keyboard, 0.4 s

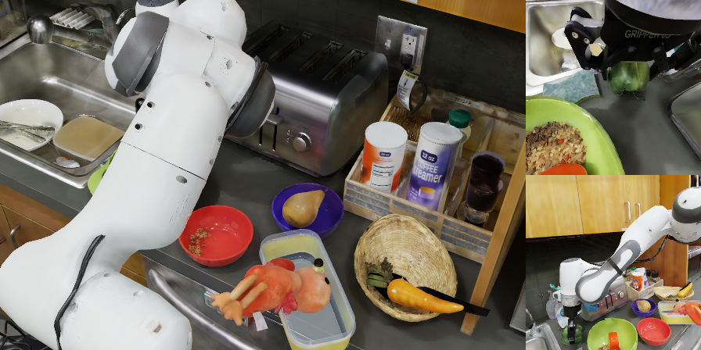R -205 944 1195, -2 99 14, 84 -6 54, 86. Camera 978, 0 68 74, 100 0 0

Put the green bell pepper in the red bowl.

-
